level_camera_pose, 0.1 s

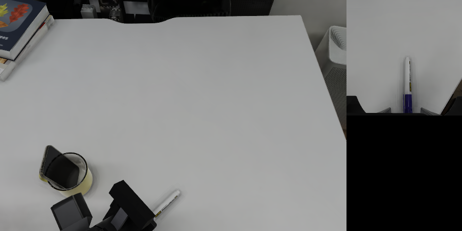R -78 717 145, 53 66 54, 69 3 -72, 50. Camera 771, 0 86 52, 100 -1 0
R481679286553566554569503428050

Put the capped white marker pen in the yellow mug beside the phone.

R483684287554568550570498428050
